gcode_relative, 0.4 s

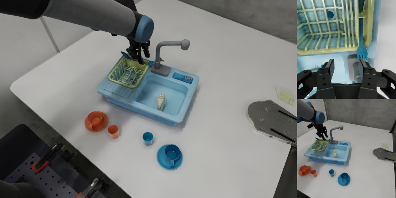R 664 86 173, 5 -33 -94, 99 14 1, 42. Camera 171 -317 742, 47 36 -81, 61 -79 0

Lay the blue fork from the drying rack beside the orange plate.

G91 G1 X19.6 Y7.8 Z2.2 A-1.2 B0.2 C1.9 S41.5
